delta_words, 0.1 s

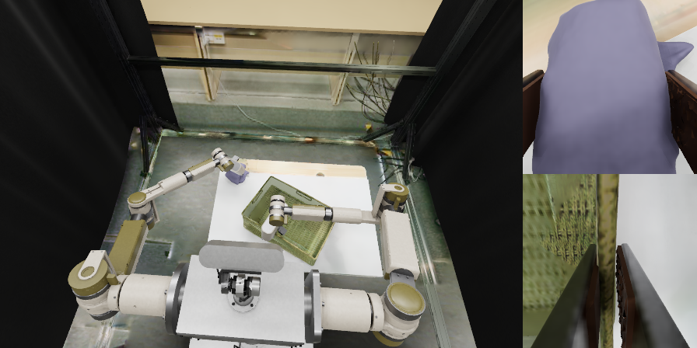R 50 1199 439, -3 100 -5, -53 -6 -85, 8. L -132 1260 812, 19 93 31, 86 -1 -51, 64. Camera 1304, 0 85 53, 100 0 0

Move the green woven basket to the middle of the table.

R right 1 tipaway 0 close 8 L right 0 tipaway 0 close 40
